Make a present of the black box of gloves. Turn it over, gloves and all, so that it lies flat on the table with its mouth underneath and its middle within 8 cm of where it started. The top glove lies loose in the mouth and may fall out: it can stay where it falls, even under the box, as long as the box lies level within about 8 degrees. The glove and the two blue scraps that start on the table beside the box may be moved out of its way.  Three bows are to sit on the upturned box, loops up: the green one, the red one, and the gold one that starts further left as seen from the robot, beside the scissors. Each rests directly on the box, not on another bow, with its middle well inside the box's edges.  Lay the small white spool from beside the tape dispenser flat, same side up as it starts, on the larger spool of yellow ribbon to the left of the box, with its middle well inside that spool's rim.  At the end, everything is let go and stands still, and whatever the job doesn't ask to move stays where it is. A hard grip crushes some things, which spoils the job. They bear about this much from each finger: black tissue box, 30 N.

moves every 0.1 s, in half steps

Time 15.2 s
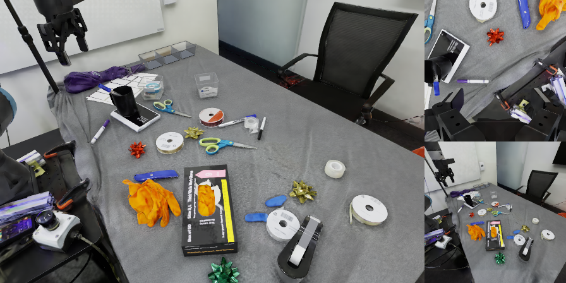C542 R414565409497600501488501401085

R529516482500498500460
R556532465500498500460
R597554439500494500460
R626572419500494503490
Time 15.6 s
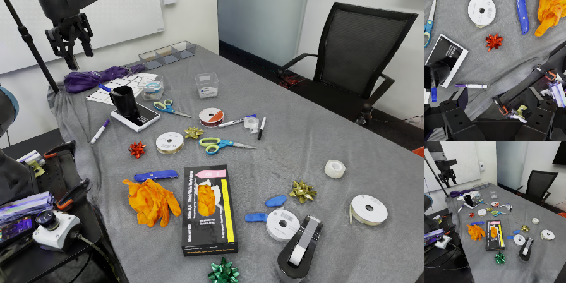C542 R418566407497600501489501401075

R645586403500492503460
R658594394500492503460
R663598391500492503469
R666600388500492503470
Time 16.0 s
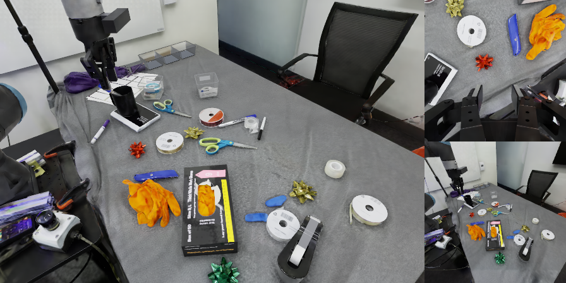C542 R439577394497600501493501400032

R668600387500492503477
R668600387500490503489
R668600387498490501500
R668600387498490501500
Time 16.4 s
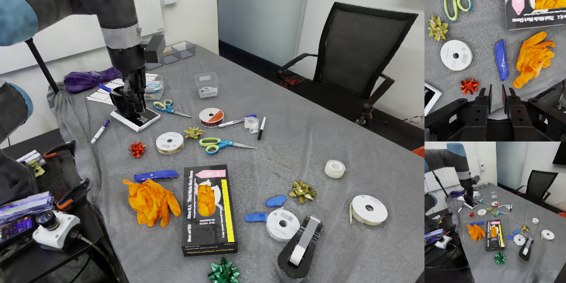C542 R457587383496600501496501400015

R669600386498492501500
R670600388498492501500
R670598388500492503500
R670598388501492502500
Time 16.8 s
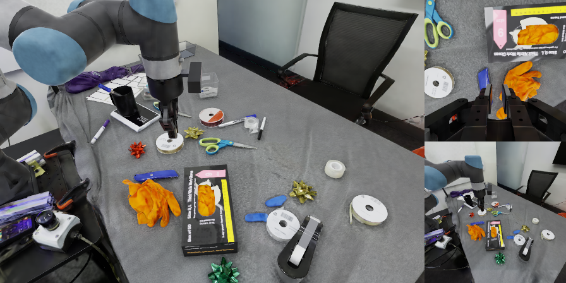C542 R480600368496600500500500400015

R669600389501492502500
R669604389501492502500
R656618395500492503500
R645632403498492501500
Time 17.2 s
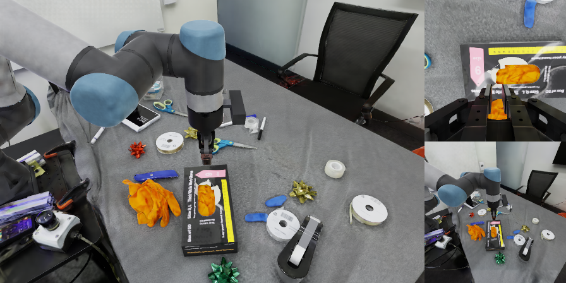C542 R500612355495600500503500400015

R611638425498494501500
R580638444
R548606464
R525572480
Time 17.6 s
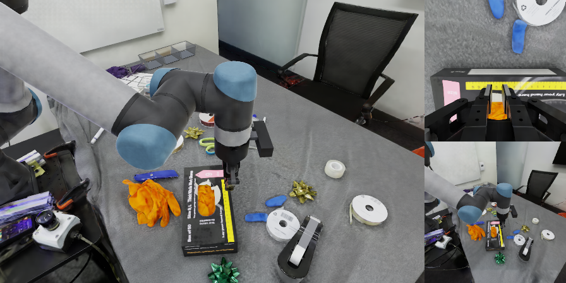C542 R512627348495600500506500400015

R512542489
R504524495
R500512497
hold
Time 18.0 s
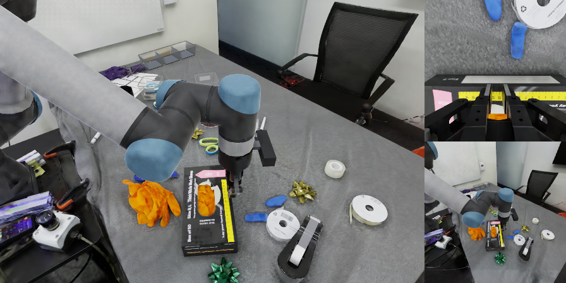C542 R513632347495600499506500400015

R497496500
R497492500
R497492500
R498492501
R498492501
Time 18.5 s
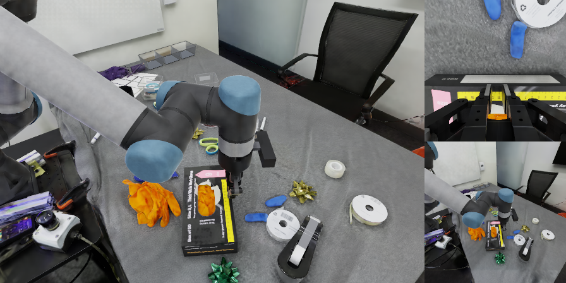C542 R513632346494600500506500400015

R498494501
R498496501
R500498500
hold
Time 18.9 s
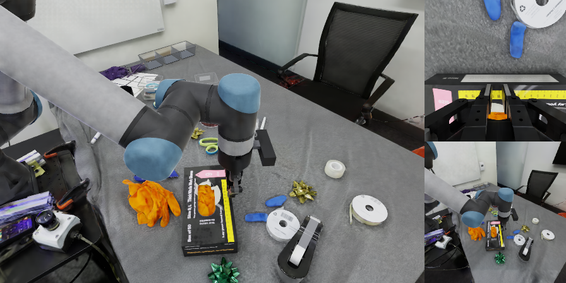C542 R513631346495600499506500400015

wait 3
R500510500
R500518497
R500520497
R500524497
R500526497
